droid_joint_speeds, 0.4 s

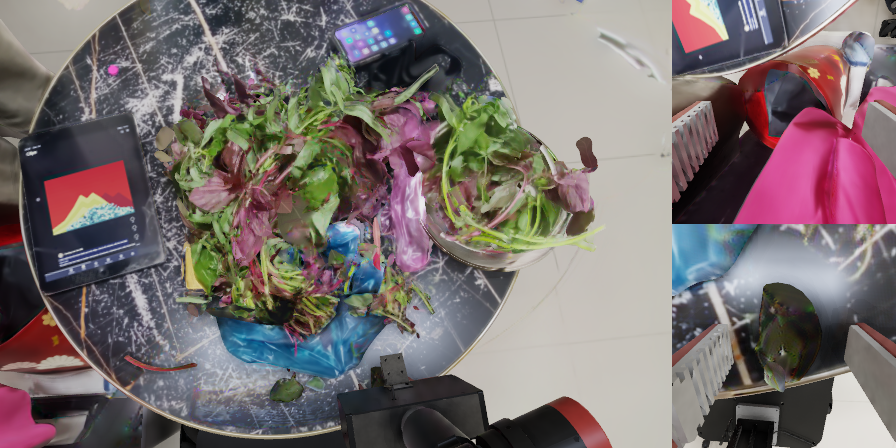R joints 111 -115 -107 -85 -18 104 13, 303 -78 24, 13 4 -99, 9 -100 -2, 54. L joints -53 91 108 -134 -114 -17 33, 401 411 164, 31 0 -95, -95 -3 -31, 70. Camera 360 18 648, 26 -7 -96, -6 -100 5

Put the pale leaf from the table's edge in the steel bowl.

[0.01, 0.00, 0.01, 0.03, 0.00, -0.02, 0.00, 0.25, 0.00, 0.00, 0.00, 0.00, 0.00, 0.00, 0.00, 0.00]
